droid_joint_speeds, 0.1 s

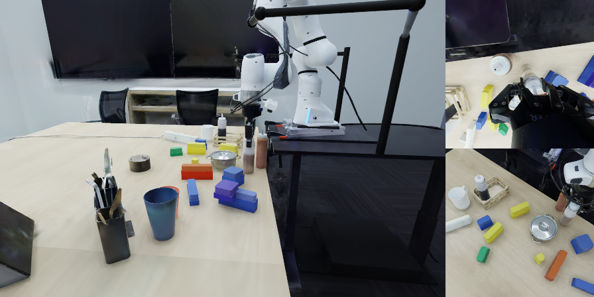R joints 27 23 18 -143 -28 164 76, 290 353 131, 0 1 -100, 11 99 1, 48. Camera 282 1336 430, 12 -94 -31, -99 -12 0

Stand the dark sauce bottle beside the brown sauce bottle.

[-0.01, 0.00, 0.00, -0.01, 0.00, 0.02, 0.00, 0.18]
